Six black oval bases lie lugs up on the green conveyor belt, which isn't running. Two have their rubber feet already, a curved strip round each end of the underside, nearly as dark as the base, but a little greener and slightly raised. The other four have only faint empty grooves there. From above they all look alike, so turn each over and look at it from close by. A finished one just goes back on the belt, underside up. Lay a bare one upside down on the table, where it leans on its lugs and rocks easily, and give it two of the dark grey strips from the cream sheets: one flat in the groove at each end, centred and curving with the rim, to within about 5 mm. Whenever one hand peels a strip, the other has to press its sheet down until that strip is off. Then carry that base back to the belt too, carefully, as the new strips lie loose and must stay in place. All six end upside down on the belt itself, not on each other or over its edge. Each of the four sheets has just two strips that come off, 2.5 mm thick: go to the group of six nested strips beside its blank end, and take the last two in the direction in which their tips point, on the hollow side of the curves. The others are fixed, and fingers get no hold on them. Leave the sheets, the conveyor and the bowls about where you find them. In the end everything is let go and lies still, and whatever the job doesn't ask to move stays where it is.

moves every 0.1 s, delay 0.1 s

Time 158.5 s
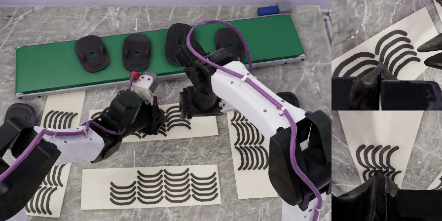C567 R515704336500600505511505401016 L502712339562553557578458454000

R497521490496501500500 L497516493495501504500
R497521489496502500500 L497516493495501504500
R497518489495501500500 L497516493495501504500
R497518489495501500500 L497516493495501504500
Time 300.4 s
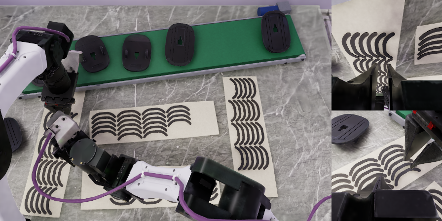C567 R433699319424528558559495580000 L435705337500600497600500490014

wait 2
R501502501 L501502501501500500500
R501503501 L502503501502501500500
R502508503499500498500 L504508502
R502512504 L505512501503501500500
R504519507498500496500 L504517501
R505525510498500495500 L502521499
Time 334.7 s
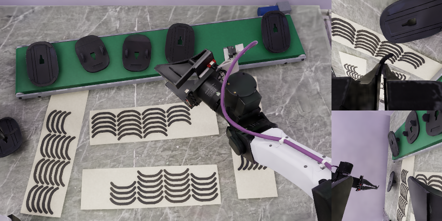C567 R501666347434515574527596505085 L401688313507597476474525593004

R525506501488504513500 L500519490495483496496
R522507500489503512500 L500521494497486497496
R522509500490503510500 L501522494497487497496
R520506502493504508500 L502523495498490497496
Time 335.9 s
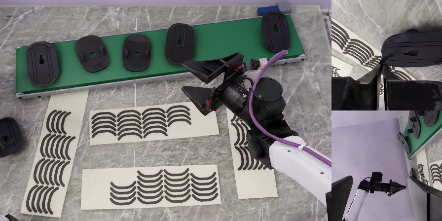C567 R512666347436515575505599484085 L398698309512596475452528583004

R507506503 L507513497497499495496
R505506503 L507513496497499494496
R502505502 L508512495497499494496
R500505501 L507512495497499494496
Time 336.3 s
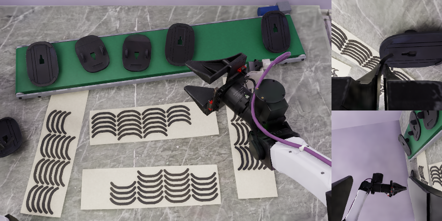C567 R514666347437514576504599485085 L398699310512596476452527583004

R500507501 L507511495496499495496
R500507501 L504508498497500496496
R500507501 L503504499
R500504501
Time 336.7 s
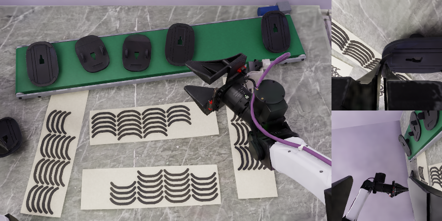C567 R514666347437514576504599486085 L400702309516595472452532582004

R500502500
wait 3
L500501499499499500496
L500503499
L500506499498499500496
L500508499497499499496
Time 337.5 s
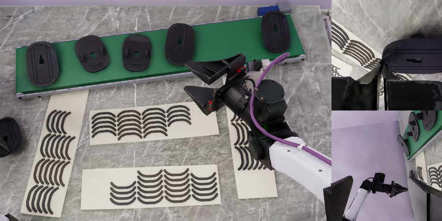C567 R514667347437514576505599486085 L400702308517595472453533582004

L499508500497499499496
L499508501
L499505501
L499503501
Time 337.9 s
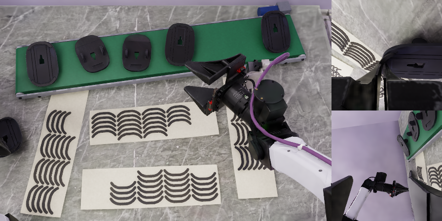C567 R514667347437514576505599486085 L400704308518594470453535581004

L499502501
L499502501
L499502501
L499502501
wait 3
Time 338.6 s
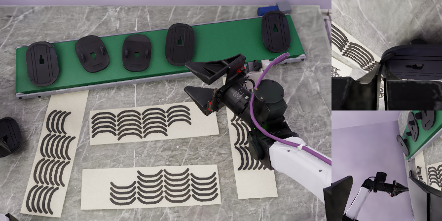C567 R514667347437515576505599485085 L400705308518593470453536581004

hold
hold
hold
L499499500
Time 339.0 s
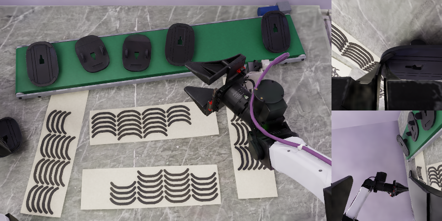C567 R514667347437515576505599485085 L400705308518593470452536580004

hold
hold
L499499501
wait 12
L501500498
L501500498
L501500497499500500496
L501500497
L501500497
L501500497
L501500497
L501500497
L501500498
L501500498
L501500498
L501500498
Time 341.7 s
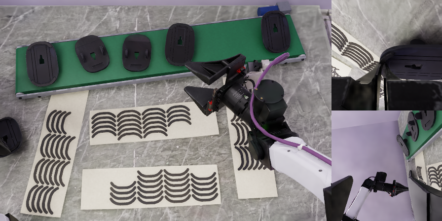C567 R514667347437515576505599485085 L400705308519593469452536580004

L501500498
hold
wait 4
L499500500500500501514
L499499500500500501508
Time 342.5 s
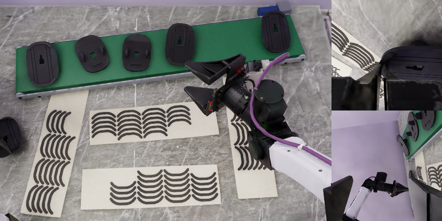C567 R514667347437515576505599485085 L400705308519593469452536580005

L499499500500500501507
hold
hold
hold
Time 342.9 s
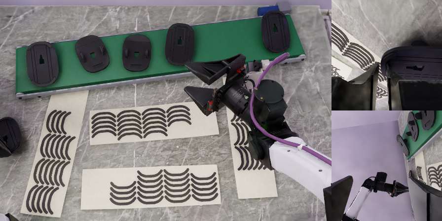C567 R514667347437515576505599485085 L400705308519593469452536580012

hold
hold
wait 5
L500499501501500500508
L500498502501500500508
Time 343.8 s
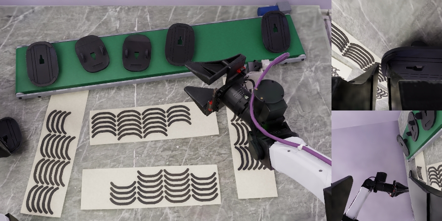C567 R514667347437515576505599485085 L400705308518593469452536580012

L499493503504500502506
L498488504506500503500
L497476506511500506500
L496468507515500508500
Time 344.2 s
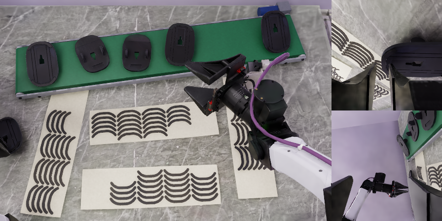C567 R514667347437515576505599485085 L399702308516595472451532581020

L499462512517503510500
L502459516517506511500
L508463525513513511500
L513466534510518512500
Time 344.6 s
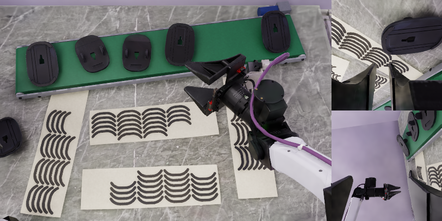C567 R514667347437515576505599485085 L400690311506599489451513586020

L516472541508522512500
L518478541506523513500
L510489530503516509500
L510495531502517510500
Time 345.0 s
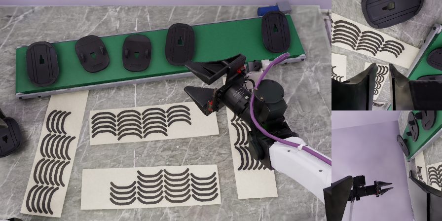C567 R514667347437515576505599485085 L406680321493600500469498595020

L510497534502519510500
L515495543504524513540
L519494548505528514540
L518496548505528515540
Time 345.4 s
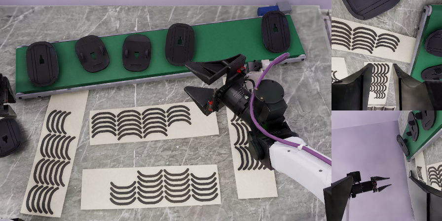C567 R514667347437515576505599485085 L411678328485599503486495599045

L516497549506528515521
L516498551506528515515
L517499553507528515505
L518500555508528515500
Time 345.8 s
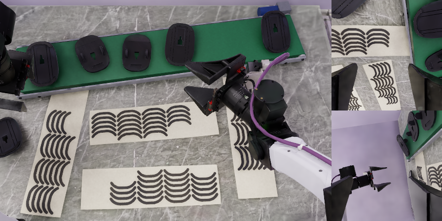C567 R514667347437515576505599485085 L418676339475596511513492599078

L519501556508529515500
L519501556508529516500
L520501558509529516500
L521503558509529516500
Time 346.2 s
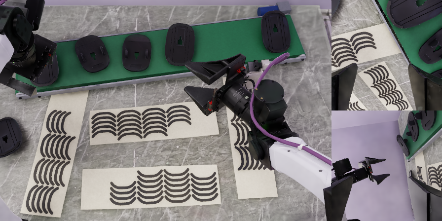C567 R514667347437515576505599485085 L425676350468592522538491592078

L521504558509529516500
L522505559510529516500
L523506560510530516500
L524509561511530515500
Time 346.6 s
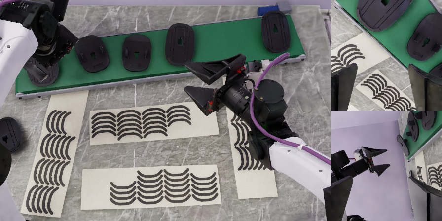C567 R514667347437515576505599485085 L432678361465587535562494578078

L525510562511529515500
L519507551510522511500
L518508548510519510500
L516508544510517509500
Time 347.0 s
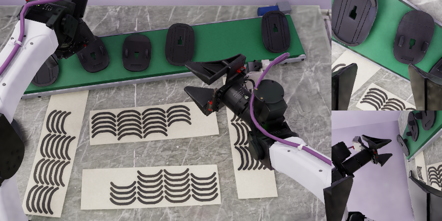C567 R514667347437515576505599485085 L437682371466582546579499561078

L516509544510516508500
L516509538509514507500
L514511533508511505500
L512510530508509504500
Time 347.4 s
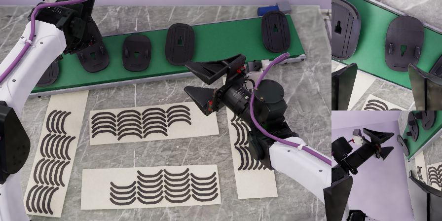C567 R514667347437515576505599485085 L440685378468579552586501551078

L511511527507507504500
L511515525505506504500
L511518522504506504500
L510516521504506503500
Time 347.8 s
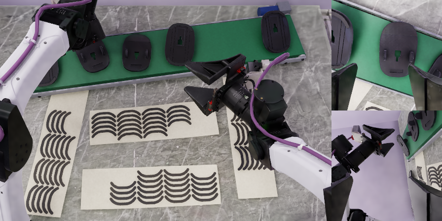C567 R514667347437515576505599485085 L442686381469577556588501548078

L509512520505505503500
L509512520505504502500
L508513518504503502500
L508513516504503502500
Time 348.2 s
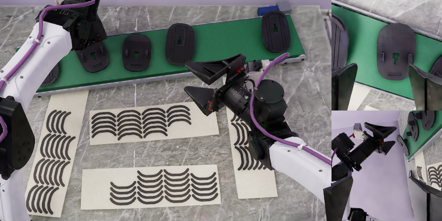C567 R514667347437515576505599485085 L442687383469576557589502546078

L508511515504503502500
L508508515505503502500
L507508515504503502500
L507508514504503502500
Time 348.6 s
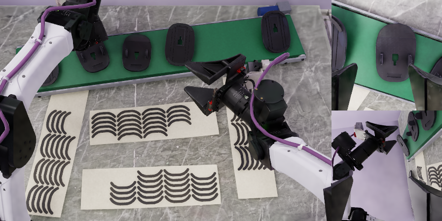C567 R514667347437515576505599485085 L442689383469576557589502546078

L506507513504503501500
L505504511503502501500
L503499508503501500500
L501497505
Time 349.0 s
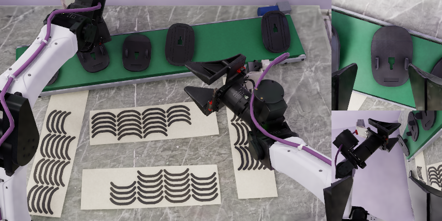C567 R514667347437515576505599485085 L444692385469575559590503543078

L501495503
L500495502
L500496501
L500496500
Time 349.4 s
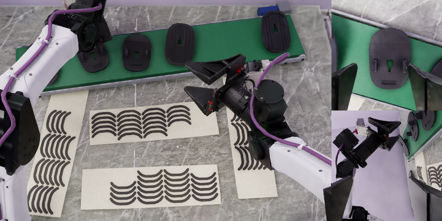C567 R514667347437515576505599485085 L444692387469574560590502543078

L500497500
L500496500
L500497500
L500497500
L500497500
L500497500
L500497500
L500497500
L500498499
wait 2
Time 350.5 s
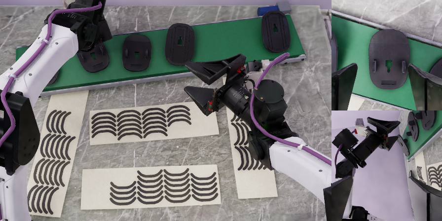C567 R514667347437515576505599485085 L444691387470574561590502543078

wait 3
L502500500501500500500
L504501500502500499500
L506503499503500499500
L509505499504500498500
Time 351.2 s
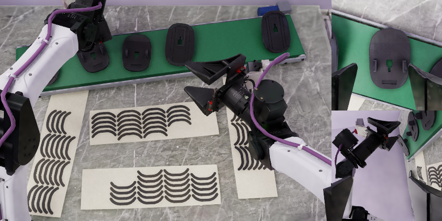C567 R514667347437515576505599485085 L444691387469574560590502543078

L509507499504500499500
L508505500505500498500
L505502502505499499500
L503503502504499499500
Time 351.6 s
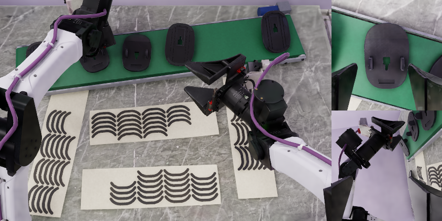C567 R514667347437515576505599485085 L447695385470574560591502542078

L502503502503498499500
L501507501501499500500
L501512500
L501517499499499501500
